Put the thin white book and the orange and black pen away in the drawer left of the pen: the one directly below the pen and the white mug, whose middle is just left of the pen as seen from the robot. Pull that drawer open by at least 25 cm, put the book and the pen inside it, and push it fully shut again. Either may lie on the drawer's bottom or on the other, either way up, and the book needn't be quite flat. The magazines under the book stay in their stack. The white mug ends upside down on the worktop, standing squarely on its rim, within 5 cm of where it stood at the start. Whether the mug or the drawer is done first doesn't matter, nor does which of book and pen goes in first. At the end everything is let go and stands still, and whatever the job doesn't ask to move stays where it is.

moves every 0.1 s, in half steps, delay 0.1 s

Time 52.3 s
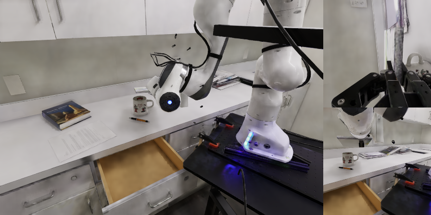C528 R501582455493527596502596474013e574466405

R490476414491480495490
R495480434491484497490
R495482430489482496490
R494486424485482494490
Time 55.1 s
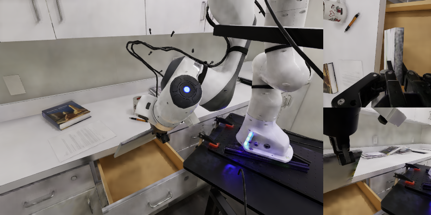C528 R492601386478574564544566438013e573467396

R462604500495502507490
R460596502497502509490
R457594507502504512490
R453590512506504513490
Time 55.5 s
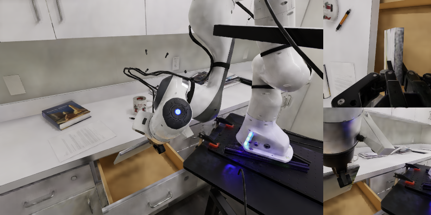C528 R488615388478573564542566438013e560475398

R456578513508504513490
R456578517510506515490
R455580521513506516490
R458572519513504516490
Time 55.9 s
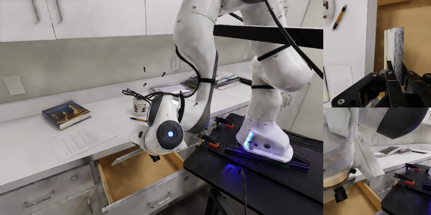C528 R483626393477568569538572442013e549484397

R460578518517504518490
R463584520521502519490
R466578518521502519490
R470576517519500519490
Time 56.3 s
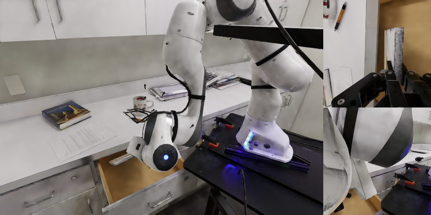C528 R479637398474559577533580450013e541495394

R471570519517500518490
R471554521510500515490
R473542523506500511490
R473530523504498510490
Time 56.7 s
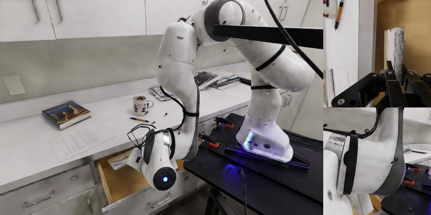C528 R476645402471551581528585456013e535505390

R477528522501498508490
R483534519494498503490
R486542514488498498490
R486556516481500495490
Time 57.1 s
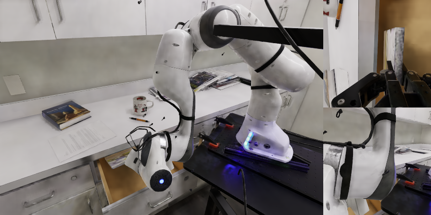C528 R472648405470549582527587458013e533509391

R485568521476498492490
R484578527474498490490
R486586529473498486490
R490596526471498484490
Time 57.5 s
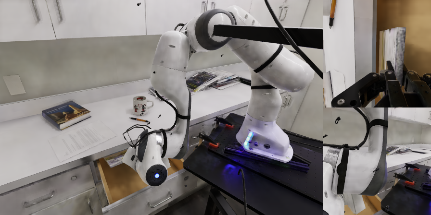C528 R469651410471552580527585454014e532510394

R493608521469498483490
R502604510471498482490
R507608503471498482484
R512608496471496482483
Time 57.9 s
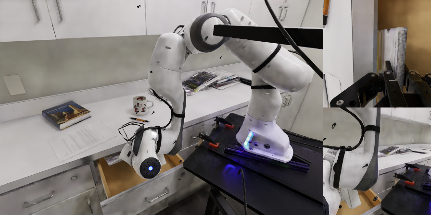C528 R465655415473556578528582451019e531513398

R515606490471496482481
R516598485471496484480
R518592483473496484479
R519590481473496484478
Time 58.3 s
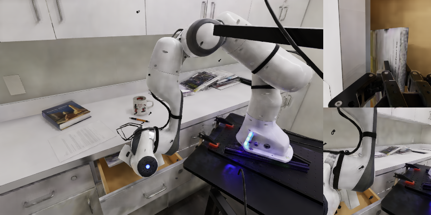C528 R464659417474559576529580448023e529516400

R521588478473496484477
R521588478473496484490
R521588478473496484490
R521584478473496486490
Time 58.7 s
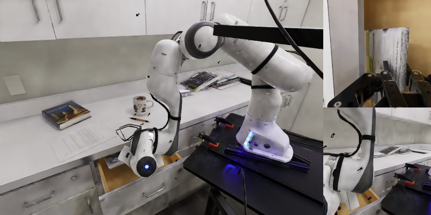C528 R464662416474561575530579447025e529517401

R521578478475496486490
R521572478476496488490
R521568478478496487490
R521566478478496487490
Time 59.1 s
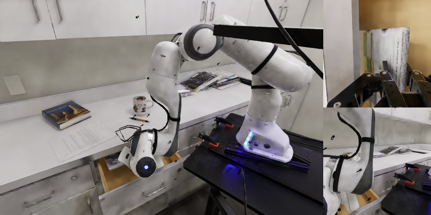C528 R464664416475561575531578446027e528519401

R521566478478496487490
R521566478478496487490
R521566478478496487490
R521564478478496487490
R521564478478496487514
R521564478478496487500
R521564478478496487500
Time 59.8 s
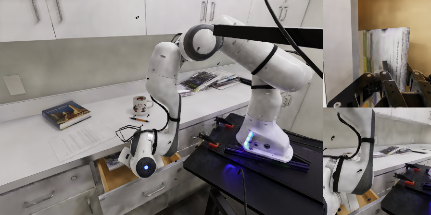C528 R464664416475562575531578446027e528519401

R521564480478496487500
R517544489484496490492
R511530494489500496488
R510522496494500499490
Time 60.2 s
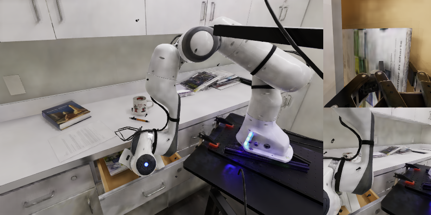C528 R466670415477569569536572440029e528521403

R507516493
R506512489
R506510489
R506510489
R506510489
R506510489
R506510489
R511510482489500498505
R515510477481500493505
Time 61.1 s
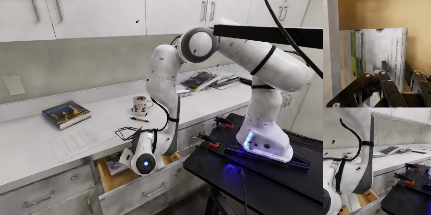C528 R466671415477569568537571440030e528521405

R516506473474500488511
R521496476473502486507
R523478476473502482510
R526470472471502480500
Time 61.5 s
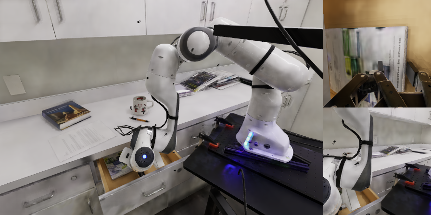C528 R466674412481579559540561431042e528520410

R531446467468500477500
R535424464466498475500
R552386469472502488492
R571358476478508502492
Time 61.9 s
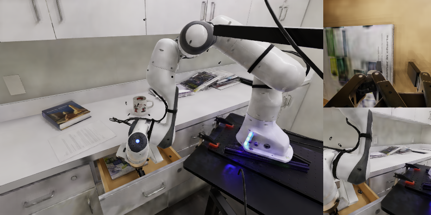C528 R468670406490590543543543421044e531515417

R569378489490506504489
R575366498494514511500
R573358502491522518500
R568342509488528524500
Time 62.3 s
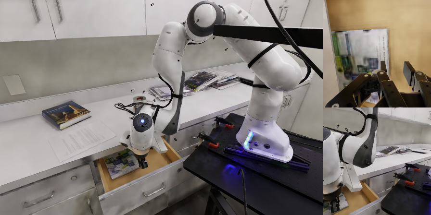C528 R474656403487593535537537415033e538501421

R557370517493522519500
R553364526491524522500
R545372543490526524495
R538372559486530529495
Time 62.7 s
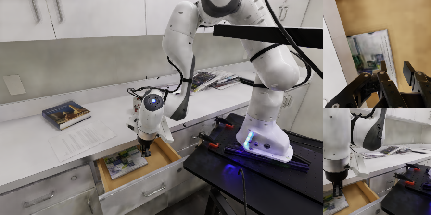C528 R478640404481594529523533408032e549487422

R529386580488528528500
R523404594490526526500
R522424586493522521500
R516440585495520519500
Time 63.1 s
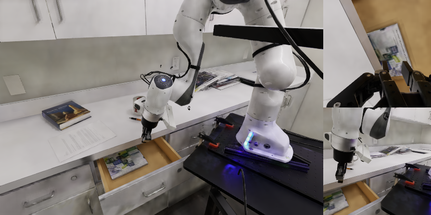C528 R478628416473593524507527404028e559479425

R510448586495520519500
R504452588493520519500
R499454593493520519500
R491454597493518519500
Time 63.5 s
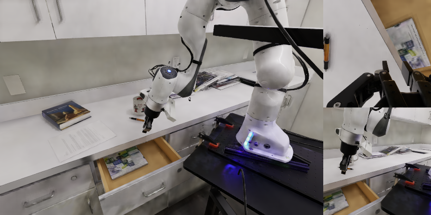C528 R478624429467592522496522402028e563476428

R487454597493518519500
R488460567496514515500
R486462567496514515500
R484464567494514515500
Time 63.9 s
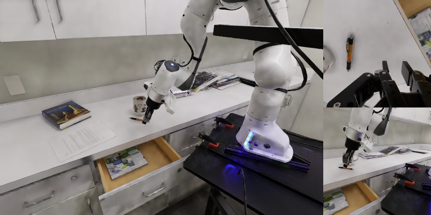C528 R477621441463590521488517402028e566476433

R480464580493516517500
R486472565494512513500
R483478570492514515500
R480484566492514515500
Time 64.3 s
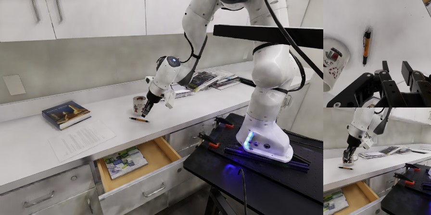C528 R476617453457588520479512403028e569477437

R474486565490514516500
R476488552492512513500
R473500537494512513500
R471510521494510511500
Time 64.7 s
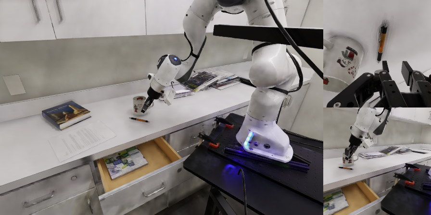C528 R474617463453586519473507404028e570480444

R470514513496510511500
R472516515498508511500
R474512514499508508500
R476510516501508508500
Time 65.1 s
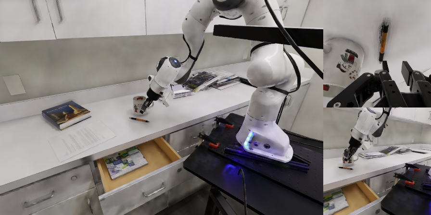C528 R472620464451585517470501405028e570484449

R479506518501508508500
R478504516503508508500
R480504515503508508500
R484500513503506506500
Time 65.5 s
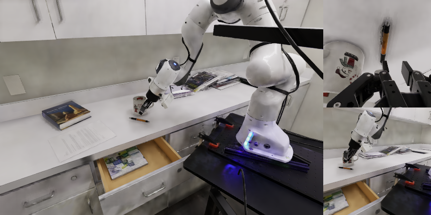C528 R470623465449585517467499405028e570487453

R485494510505504505500
R487490508505504503500
R489488508507504503500
R491488506507504503500
